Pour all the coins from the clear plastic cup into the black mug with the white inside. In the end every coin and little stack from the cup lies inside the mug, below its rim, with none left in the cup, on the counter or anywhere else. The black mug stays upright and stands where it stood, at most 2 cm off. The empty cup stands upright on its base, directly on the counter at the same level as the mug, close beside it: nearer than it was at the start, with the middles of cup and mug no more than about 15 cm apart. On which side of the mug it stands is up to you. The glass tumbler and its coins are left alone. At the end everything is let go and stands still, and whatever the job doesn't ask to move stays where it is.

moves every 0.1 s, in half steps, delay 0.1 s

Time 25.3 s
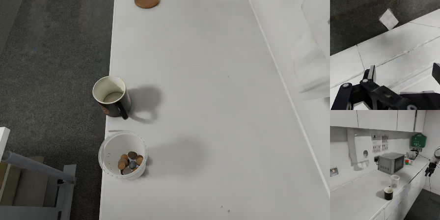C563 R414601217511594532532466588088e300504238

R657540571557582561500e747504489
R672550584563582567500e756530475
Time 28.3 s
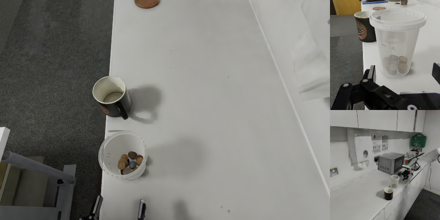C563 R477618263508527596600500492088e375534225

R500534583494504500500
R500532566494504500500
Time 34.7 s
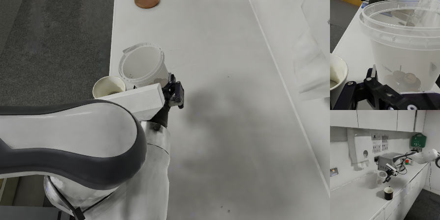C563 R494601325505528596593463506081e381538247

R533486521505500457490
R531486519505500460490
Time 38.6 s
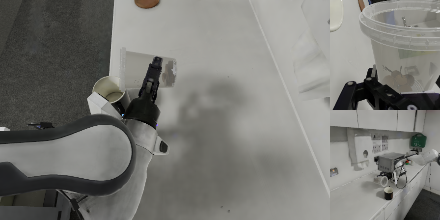C563 R493599331521506598513401503080e379535244

R472470489507500470490
R473468491507500473490
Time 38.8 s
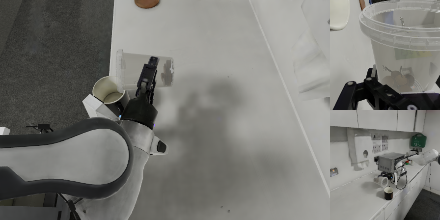C563 R493599331522505598508400503080e378534243

R473468491508500474490
R473466491510500476490
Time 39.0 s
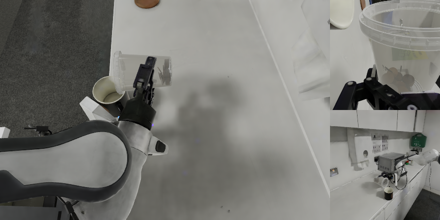C563 R492598331521503598500400503080e378534243

R473468491510500476490
R474466489510500476490
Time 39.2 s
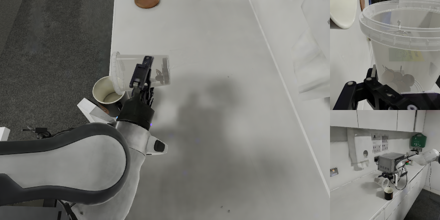C563 R491597331521501598494400502080e378534243

R474464489508502474490
R473462488508502474490
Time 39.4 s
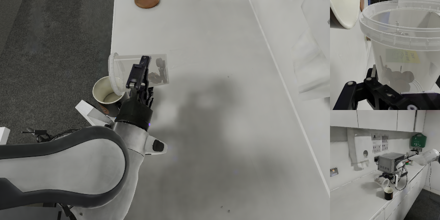C563 R490597331521499598489401502080e378533242

R472460489508502474490
R470460491508500477490
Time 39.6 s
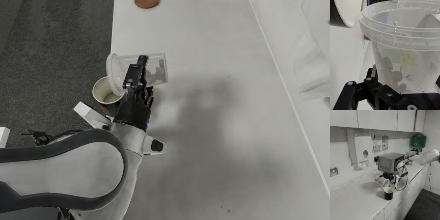C563 R489596331521498598483402501080e377533242

R470460491508500477490
R470460488508500474490
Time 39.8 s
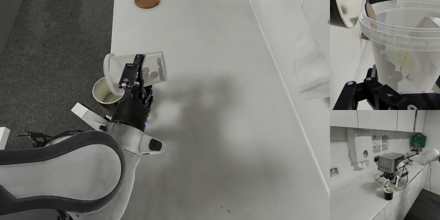C563 R488595331521497598479402501080e377532242

R470460488509502473490
R467460488509502470490
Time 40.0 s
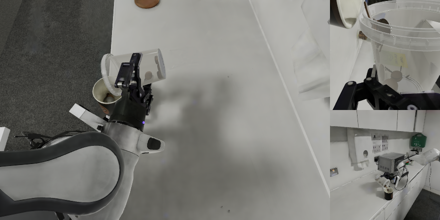C563 R487593331520495598473404500080e376532242

R464460488508502469490
R463462486508502469490
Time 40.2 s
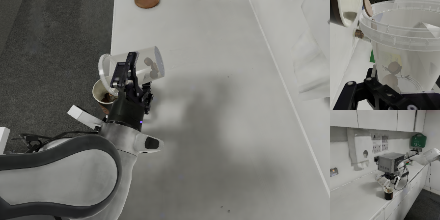C563 R486592330519492598465406499080e376531241

R463464486508502469490
R470470488507502479490
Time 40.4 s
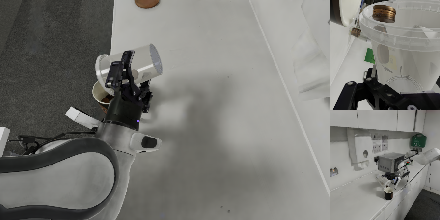C563 R484590330518490598457410498080e375530241

R476476488507502487490
R483480489506502494490
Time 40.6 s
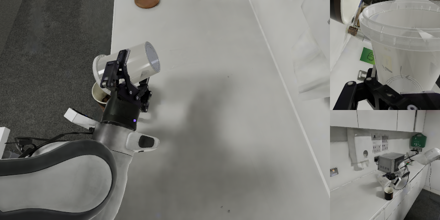C563 R483590330518489598455411498080e375530241

R486482489506502497490
R486482489506502497490
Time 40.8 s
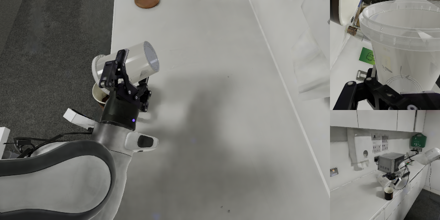C563 R483589330518489598454411498080e374530241

R486484489506502497490
R489486489
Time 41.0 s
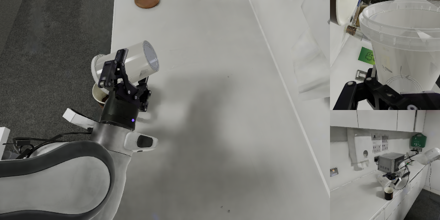C563 R482588330518487597454411497080e374529240

R491492492
R496494496
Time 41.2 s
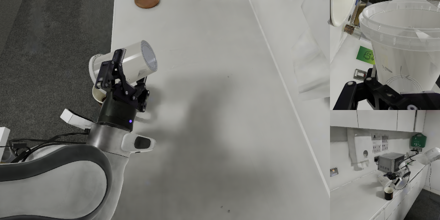C563 R481588329519486597453412497080e373528240

hold
hold
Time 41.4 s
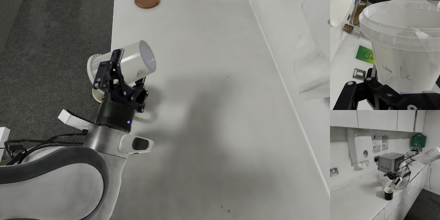C563 R481587329519486597453412497080e373528240

hold
R501504501
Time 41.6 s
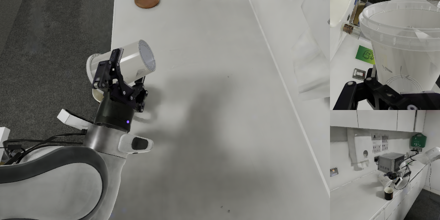C563 R481587329519486597453412497080e373528240

R501504501
R501504501
R503502500
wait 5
R503502503
R507504504500500508490
R510504504499500516490
R517508505498500531490
R524512504498500542490
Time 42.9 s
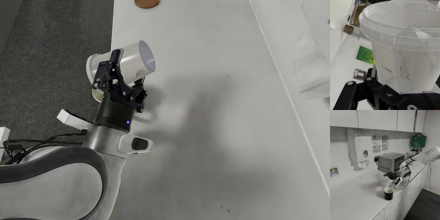C563 R481588329519487597457410496080e373528241

R531514505495500551490
R535516507491500555490
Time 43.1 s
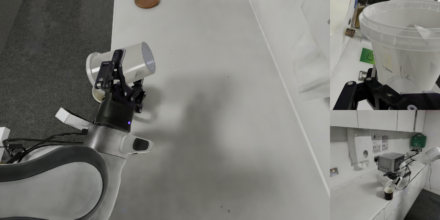C563 R482588329520488597467406495080e373528241

R535518509491500558490
R531522511488500558490
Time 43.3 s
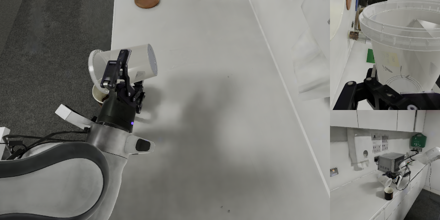C563 R484589329521491597480402495080e373528242

R528526511488498558490
R528528511487498560490
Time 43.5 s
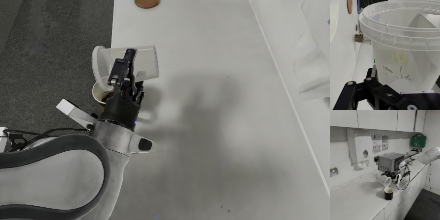C563 R485590330522495597494400496080e373528242

R528528511487496560490
R528530511487496560490
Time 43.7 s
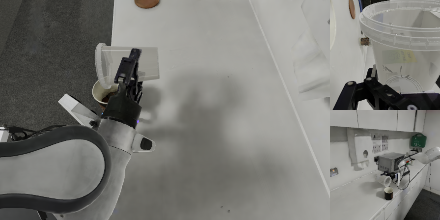C563 R485591331521500598508400498080e373528243

R528532511490496560490
R531536511490496560490
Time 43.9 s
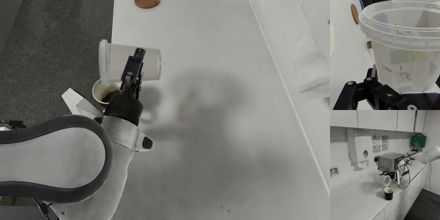C563 R486592332518505598525403500080e373529244

R531540511488496558490
R533540512487496560490
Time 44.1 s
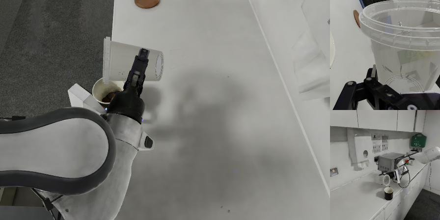C563 R486594332516508598535406501080e374530245

R533540512487496560490
R533538512485496558490
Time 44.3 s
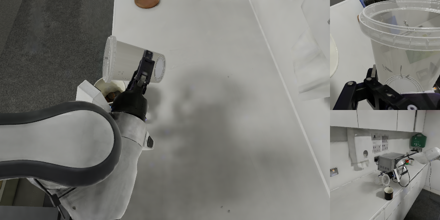C563 R487597333512513598551414505080e376532246

R531538514487494557490
R530538512487494557490
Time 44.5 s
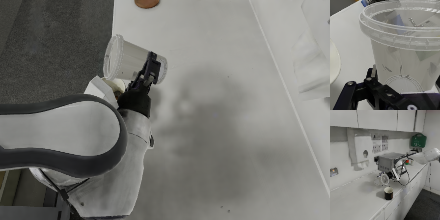C563 R488599334509517598562422508080e378534247

R527538512488494558490
R526538511488492558490
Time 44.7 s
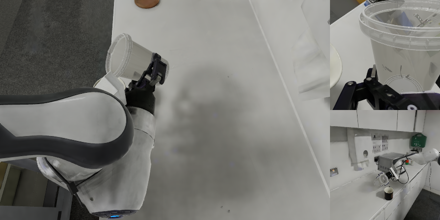C563 R488601336505520598572431511080e380536248

R524538510488492558490
R524538510488492558490
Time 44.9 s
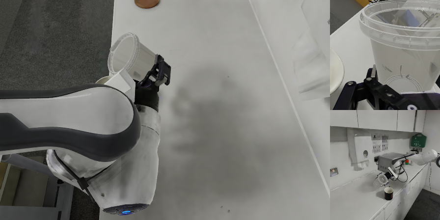C563 R488602336501522598578439513080e381539249

R523538508485492558490
R521540510485492558490
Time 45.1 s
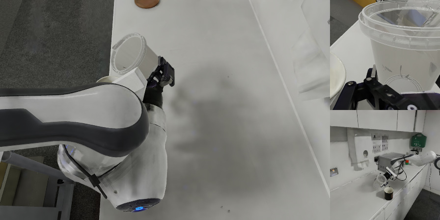C563 R488605337496524597585451516080e383542250

R523540508484492557490
R521542507484494557490
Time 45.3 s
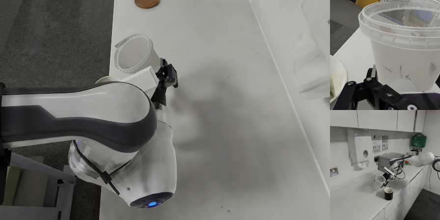C563 R488607339489526596592467520080e386548251

R521548507484494557490
R521552507484494557490
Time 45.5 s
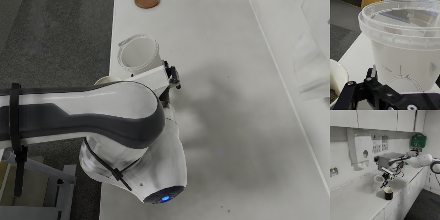C563 R488609339485527595595476522080e388552252

R523560505485496544490
R524562504488498533490
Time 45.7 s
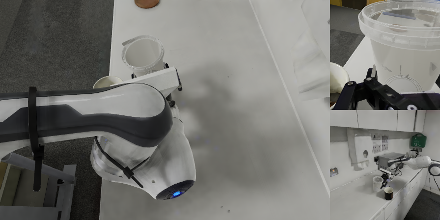C563 R488612340479527594596489524080e390558253

R521560501490500521490
R521550498490500516490
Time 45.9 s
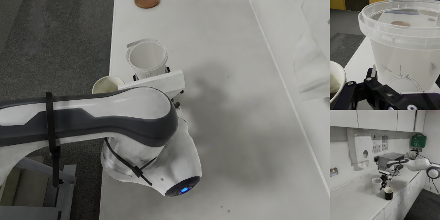C563 R488617342477527594597495525080e392563254

R520536494492500511490
R518526493492500509490
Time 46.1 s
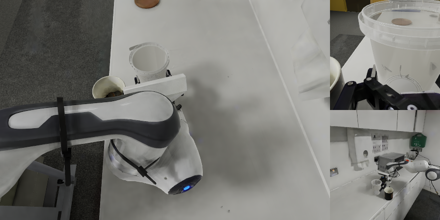C563 R489620342476527593597497525080e393567255

R517524488492502506490
R517524488493502504490
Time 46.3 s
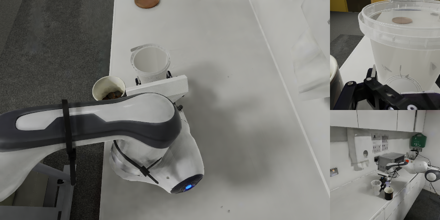C563 R489621342476527593597498526080e393569255

R514526488493502504490
R514528488493502504490
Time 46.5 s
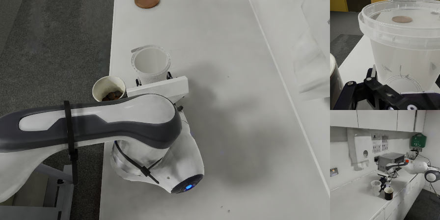C563 R489623342476527593597498526080e393570255

R514526488493502504490
R514520488493502504490
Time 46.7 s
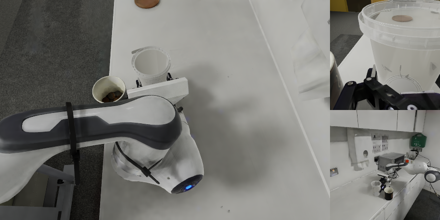C563 R489624342476527593597498526080e393571255

R514514488494502503490
R514510488493502502490
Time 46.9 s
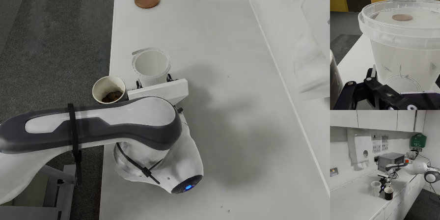C563 R489624343476527593597498526080e393572255

R514508488493502502490
R514508488493502502490
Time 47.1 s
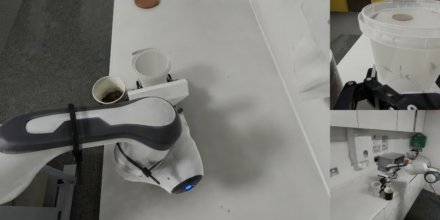C563 R489625342476528593597498526080e394572255

R514508488494502503490
R511506491
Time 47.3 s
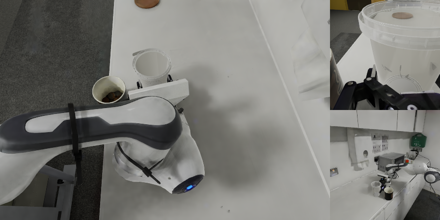C563 R490625342476529593597499526080e394573255

R508504494
R503504497
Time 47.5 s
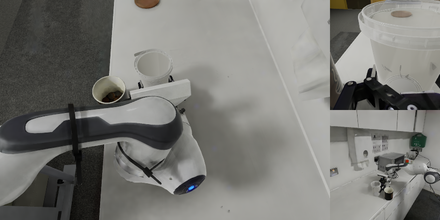C563 R491625341476530593597500525080e394574255

R500504497
R499504499
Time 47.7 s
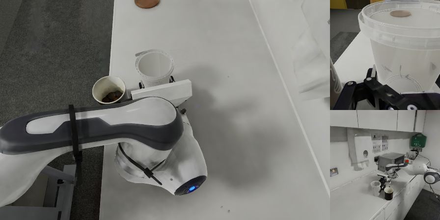C563 R491625341476529593597500525080e394575255

R499504499
R497504500
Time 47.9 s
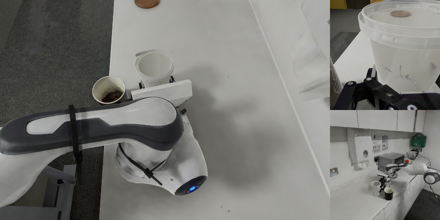C563 R491625341476529593597500525080e394575255

R497504500
R497504500
R497504500
R497504500
R497504500
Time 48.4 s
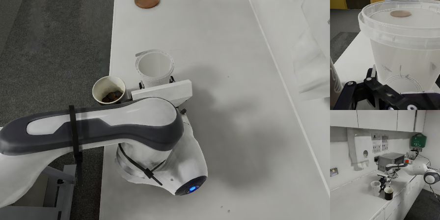C563 R491625341476529593597500525080e394575255

R497504500
R497504500500500500514
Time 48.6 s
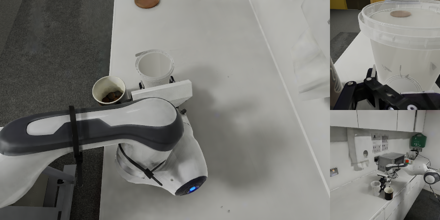C563 R491625341476529593597500525080e394575255

R497504500500500500508
R497504500500500500508
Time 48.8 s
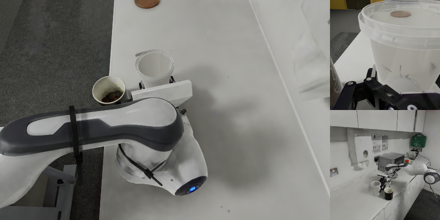C563 R491626341476530592597501525087e394575255

hold
R504486501
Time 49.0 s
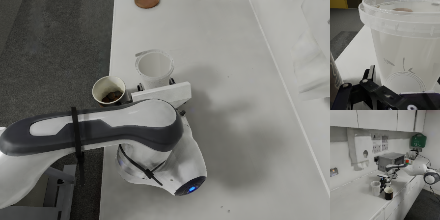C563 R490628341475530592597502525088e394576255

R504480501
R504478501
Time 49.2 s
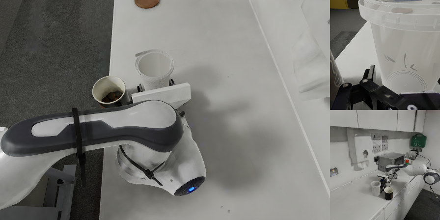C563 R490628341475530592597501525088e394576255

R504480501
R504484501
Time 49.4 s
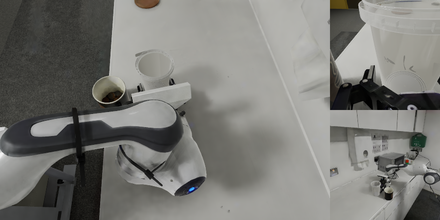C563 R491626341476530592597501525088e394575255

R501490501
R501496501
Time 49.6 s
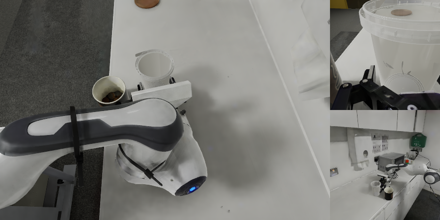C563 R491625341476530592597500525088e394575255

R497498492
R495496482
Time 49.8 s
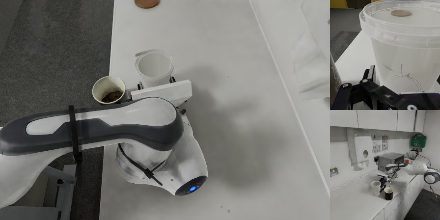C563 R491625341476530592597500525088e394574255

R501490462
R506482448
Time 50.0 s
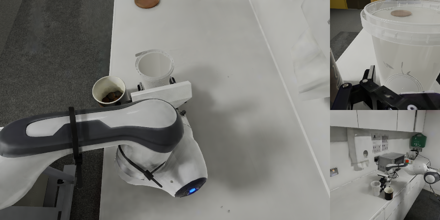C563 R491625339476530593597500525088e394574254

R509470433
R507464426
